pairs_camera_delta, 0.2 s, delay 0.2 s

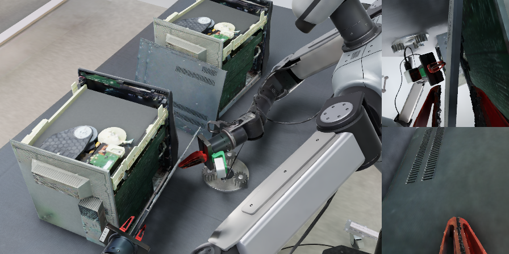R -19 101 1214, -84 46 -29, -12 -68 -72, 0. L -125 227 1052, 26 -40 88, -87 -50 4, 25. Camera 1015, 0 -73 -68

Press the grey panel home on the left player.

R: rotation rx=+0.0 ry=+0.1 rz=+0.0 | L: position x=-5 y=+16 z=-26 rotation rx=-0.6 ry=+0.1 rz=+0.2 grip=+1
